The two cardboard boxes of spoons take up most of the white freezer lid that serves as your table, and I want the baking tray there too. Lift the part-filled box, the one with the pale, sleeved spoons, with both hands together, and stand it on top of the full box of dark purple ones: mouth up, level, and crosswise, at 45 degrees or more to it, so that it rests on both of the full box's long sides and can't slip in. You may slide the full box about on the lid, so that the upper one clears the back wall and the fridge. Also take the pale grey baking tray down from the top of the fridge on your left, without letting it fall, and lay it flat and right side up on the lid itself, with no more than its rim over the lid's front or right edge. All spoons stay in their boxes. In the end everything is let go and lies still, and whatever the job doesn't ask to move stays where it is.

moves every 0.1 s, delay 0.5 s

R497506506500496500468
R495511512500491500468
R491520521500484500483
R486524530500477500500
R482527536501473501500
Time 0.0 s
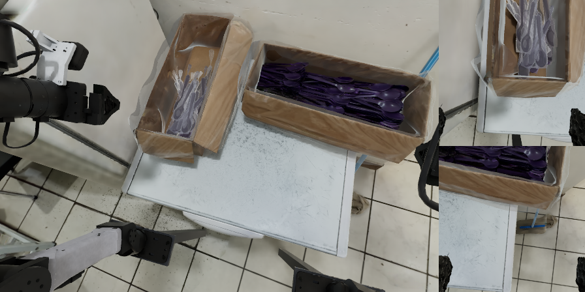C569 R579592277511587549598499479094 L427593311512588546597499477094

R481527539503471501500
R480526539504470502500
R479525539504469502500
R479525540504468502500
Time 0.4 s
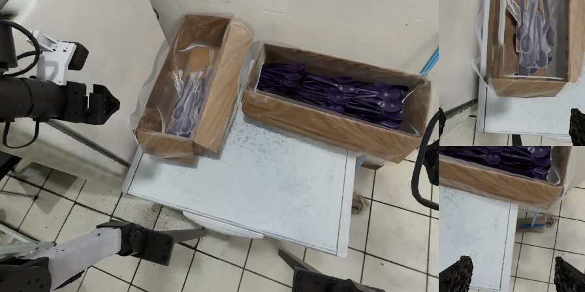C569 R578598280507588547599498488063 L427593311512588546597499477094

R478527538504468502500
R477527537504469502500
R476527536504469503500
R476527536504469503500
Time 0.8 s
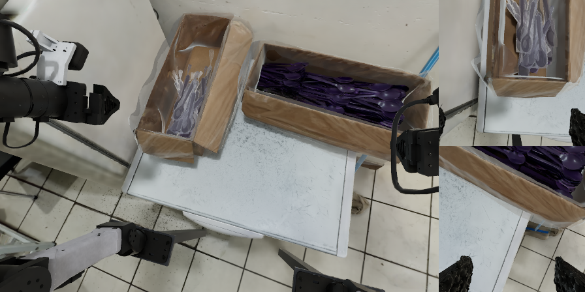C569 R575607289496589545599499510063 L427593311512588546597499477094

R476525536504469503500
R477521537505469503500
R477516539506469503500
R481506527506476503500
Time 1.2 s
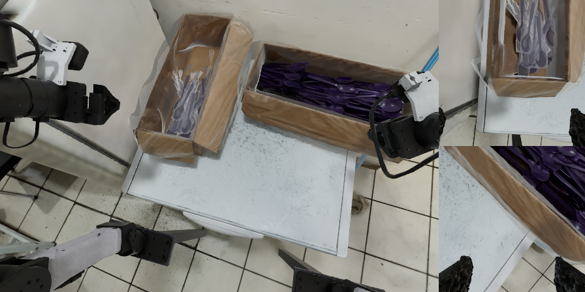C569 R570619301482590541592501540063 L427593311512588546597499477094

R480509525505477504500
R479511523504476504500
R480509521503480505500
R479512517501481505500
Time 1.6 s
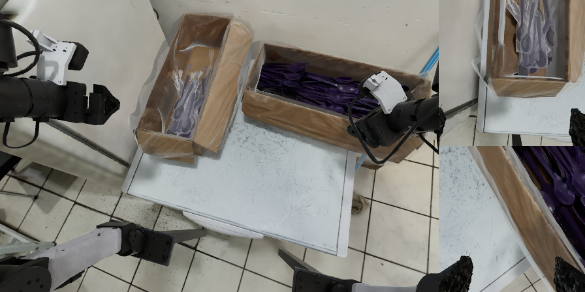C569 R566630311471590532577503563063 L427593311512588546597499477094

R480509511500482505500
R481507511501483505500
R481508507499485506500
R482506502498488506500
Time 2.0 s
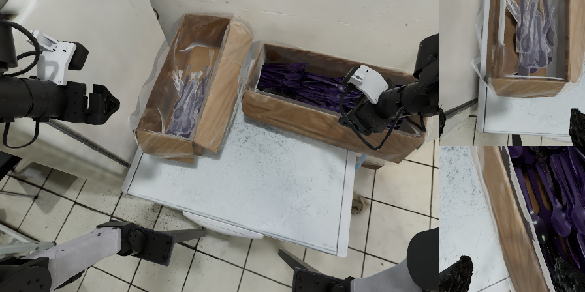C569 R564635319466589530565500576063 L427593311512588546597499477094

R482503501498490506500
R483501499498491506500
R483501500498491506500
R483503500498492506500
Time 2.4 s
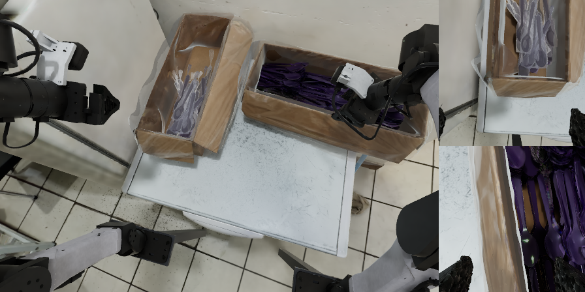C569 R562640325463589526553497585063 L427593311512588546597499477094

R483504500497492506500
R483504499497492506500
R484501498497494506500
R485499495497495507500
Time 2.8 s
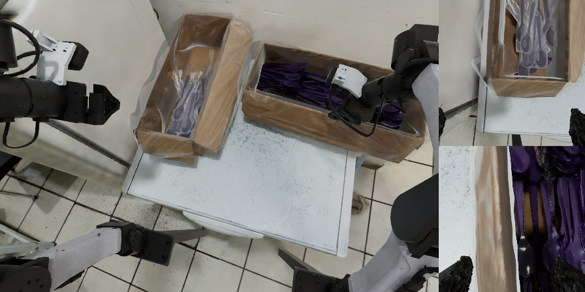C569 R561642327461589524547497588063 L427593311512588546597499477094

R486497494497496507500
R487497494497497507500
R487497494497497506500
R487497494497497506500
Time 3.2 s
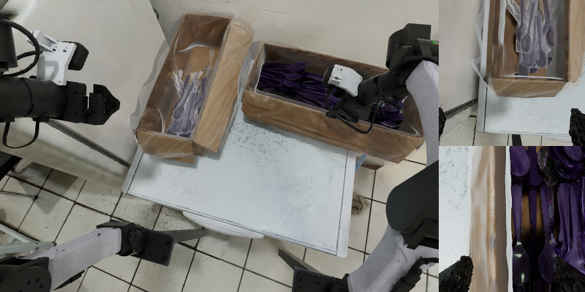C569 R560645329460589522541496591063 L427593311512588546597499477094

R489498494497498505500
R491499495497498504500
R495500497498499503500
R498500499
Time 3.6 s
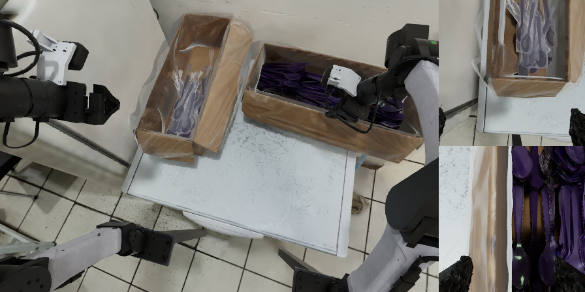C569 R559644329459588521540497591063 L427593311512588546597499477094

hold
hold
hold
hold
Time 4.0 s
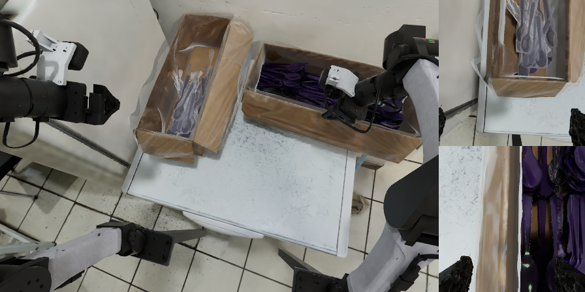C569 R557644328455587519539500592063 L427593311512588546597499477094

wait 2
R501512500
R502522500
R502523500
R502524502
R502522504
R502524503
R502523502
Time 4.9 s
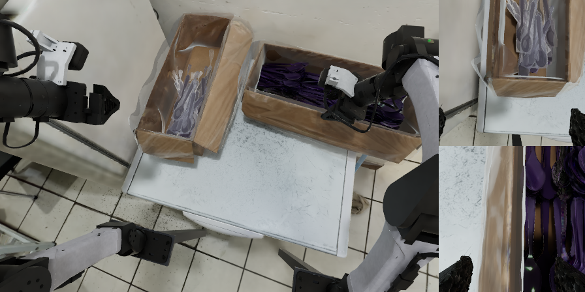C569 R556645327453587517538502592063 L427593311512588546597499477094

R502519503
R502517503501501499486
R502517502501501499486
R501516501501501499493
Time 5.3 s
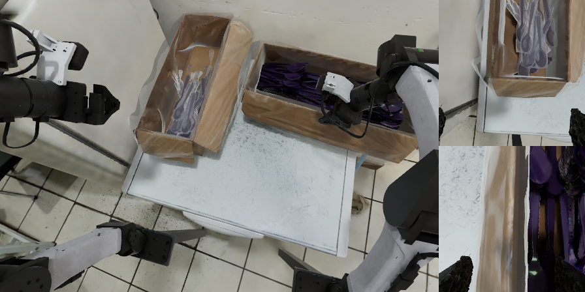C569 R556651327453587517538503592063 L427593311512588546597499477094

R501516500500501499489
R501516501500500499489
R501514501500500499494
R501513500500501499475
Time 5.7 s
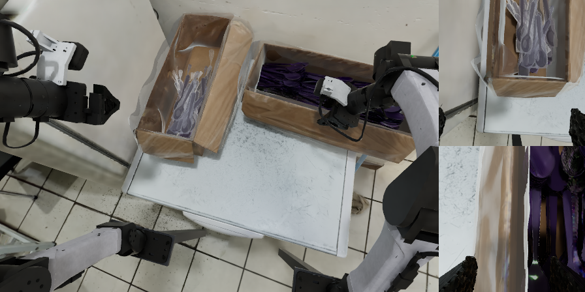C569 R556654327453587518538502592053 L427593311512588546597499477094

R501511500500501499475
R501510501501500499487
R501508502
R501508502
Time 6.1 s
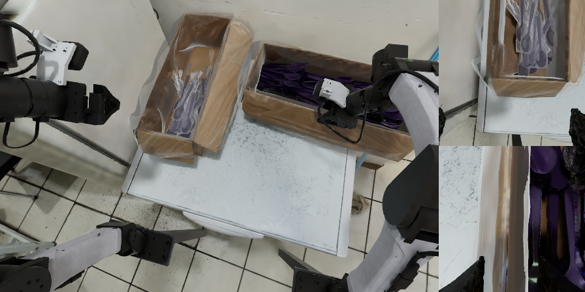C569 R556656327454587518538502592039 L427593311512588546597499477094

R501507501
R501504502501501499486
R501502501500501499486
R501501501500500499489
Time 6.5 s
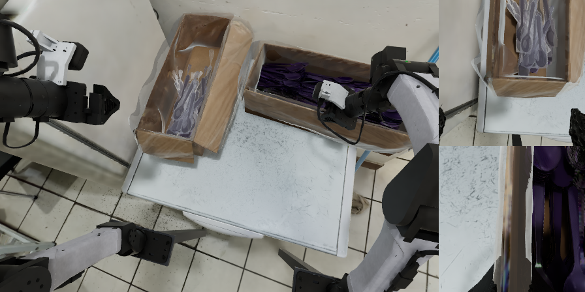C569 R556657327453587517538502592014 L427593311512588546597499477094

R501501501500500499489
R501501501500500499489
hold
hold
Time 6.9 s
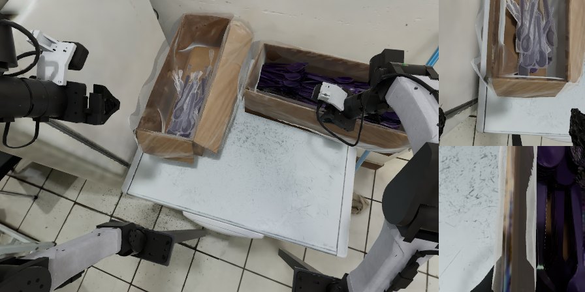C569 R556659327453587517538502592012 L427593311512588546597499477094

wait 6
R501493501
R501485501
R501482492
R500478484501499499490
R499479470501498499490
R498479457500496499490
R498479449499495499490
R499479449500495499490
R500478463501496499490
R501478467501497499490
R502478471502497499490
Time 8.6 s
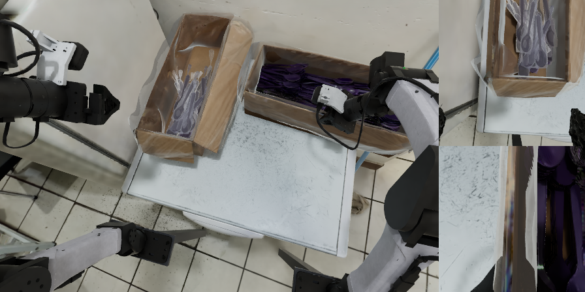C569 R555659324453587518538501593012 L427593311512588546597499477094

R502478468501497500490
R502477472
R502478477
R501477478
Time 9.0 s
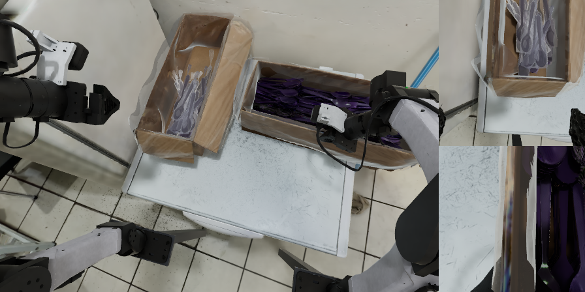C569 R554659311453587514533503594012 L427593311512588546597499477094

R501477479501499500490
R501477480
R501477481
R501477481501499500490
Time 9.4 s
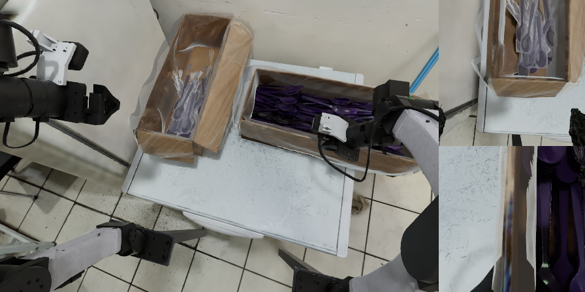C569 R554659305453587513531502595012 L427593311512588546597499477094

R501477482
R501477485
R501477487
R500477489
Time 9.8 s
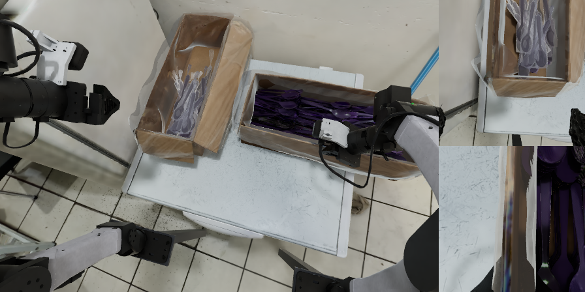C569 R554659301453587512529502596012 L427593311512588546597499477094

R501477490
R500477490
R500477491
R500480495
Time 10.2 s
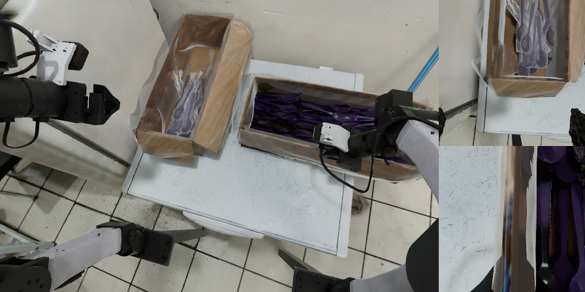C569 R554659299453587512529502596012 L427593311512588546597499477094

R500485501504500501490
R500490508506499500490
R501493513508499500490
R501494515508499500490
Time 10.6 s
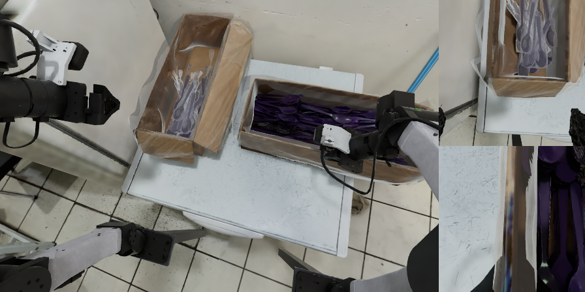C569 R554658297453588510529504596012 L427593311512588546597499477094

R501494514508499500490
R502502507508499500490 L500503504500500500460
R504510499507499500490 L501506508501500500460
R504511498506499500514 L501511514501500500478
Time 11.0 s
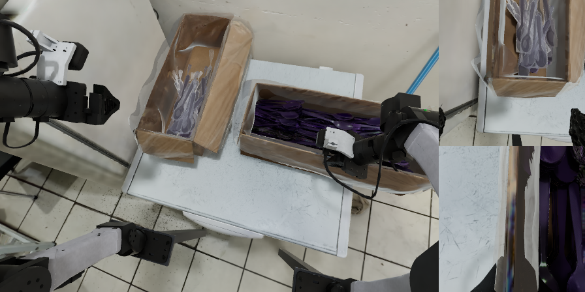C569 R554655292452588507530509595012 L427593311512588546597499477094

R502508500504499501509 L502513519
R500504504503499501527 L503515525503500499500
R500513500498501501518 L503517530504501499500
R501507495493502501510 L504519532504501499500
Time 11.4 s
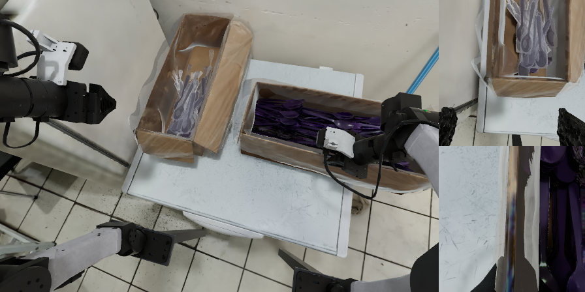C569 R554655292453588510530505595012 L427594312512588546597499477056

R501496490490502501500 L505517534505501499500
R493484494490506501500 L506516533506501499500
R486475499491510500500 L506514531506501499500
R482477499491511500500 L506510526505501499500
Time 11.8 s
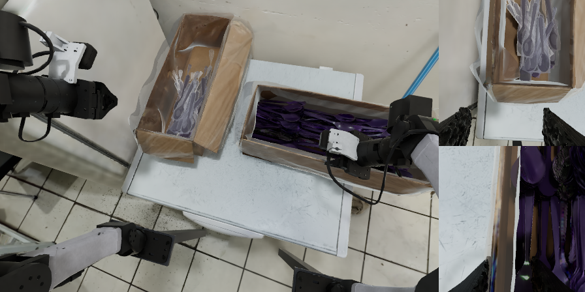C569 R554651295453586520527493596040 L427600317512588546597499477055

R472489501489516501526 L506510526505500499500
R465504502486521502526 L506512526505500499500
R468513503485522502514 L505513523504500499500
R470519508486525500500 L505514525504500499500
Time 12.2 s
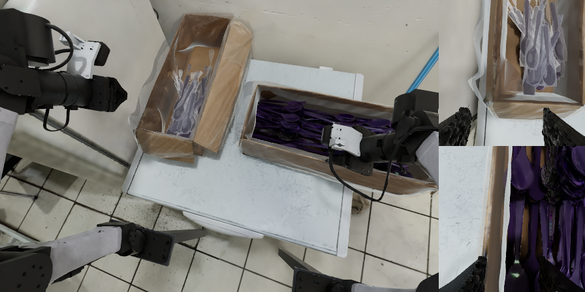C569 R554645298453585524529489595040 L428607325513587548597499476055

R473525510486528498500 L505514526505500498500
R478528509486527497500 L505512524504500498500
R478527512488529497500 L505513524505500498500
R479526516490531496500 L506513526505501498500
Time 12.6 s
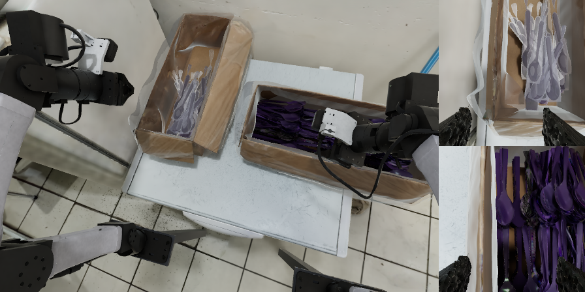C569 R542634302453582531538488592066 L429611331513585550597499476055

R483526514490529495500 L506512523504501498500
R482526516491530495500 L506513525504501498500
R482527520492532495500 L507514526505501498500
R486527519493529495500 L507513522505501498500
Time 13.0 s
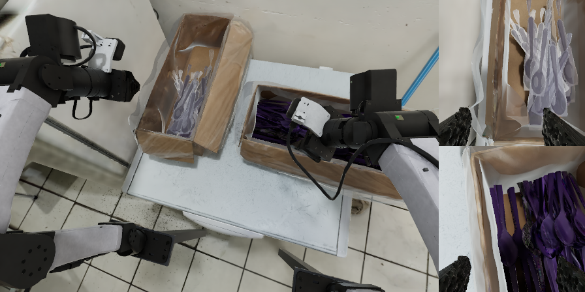C569 R532634305455582535551492586066 L429615337513584552597499476055

R483528524494530495500 L507514524505501498500
R482528528495533494500 L507514526505501498500
R486527526495529494500 L507511523505501498500
R483527526497530494500 L508514524504501497500
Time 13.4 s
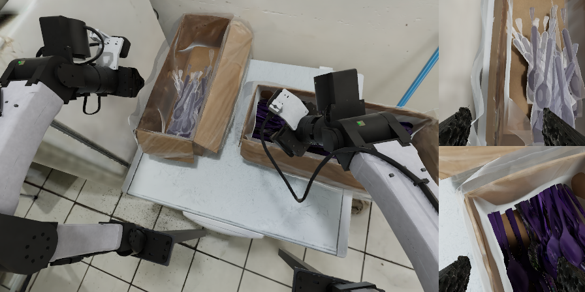C569 R520633310461582542568494573066 L429620344514583555597500476055

R484528527497533494500 L508515525505501497500
R487528525497530493500 L508512523505501497500
R483530524498531494500 L508515524505501497500
R484530524499533494500 L509514525505502497500
